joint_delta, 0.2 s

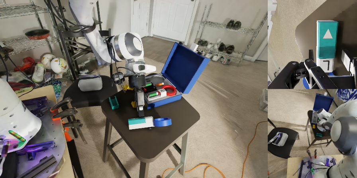R joints 0 25 -7 -128 -52 127 61, 451 -195 -5, -24 -65 -72, 33 64 -69, 54. Camera 223 -494 441, 41 65 -64, 86 -52 3

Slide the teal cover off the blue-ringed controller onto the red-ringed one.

R499517492501486509513499
